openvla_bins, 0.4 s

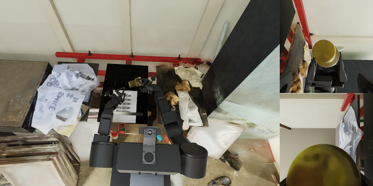R -13 -85 1277, -87 -44 23, -2 49 87, 66. L -120 -12 1236, 57 -70 43, 4 -50 -87, 84. Camera 1238, 2 -51 -86

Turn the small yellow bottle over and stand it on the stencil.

127 128 128 128 128 127 122 128 128 128 128 128 128 217
